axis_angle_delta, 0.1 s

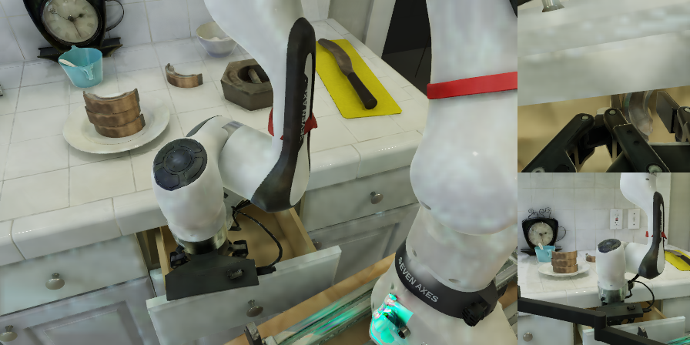R 268 226 55, 12 -13 -98, 37 93 -8, 40. Camera -130 374 714, 62 -38 -69, -51 -86 1

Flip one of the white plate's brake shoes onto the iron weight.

position: 0.0 0.0 0.4; rotation: -0.08 0.39 0.92 0.3; gripper: 4.0
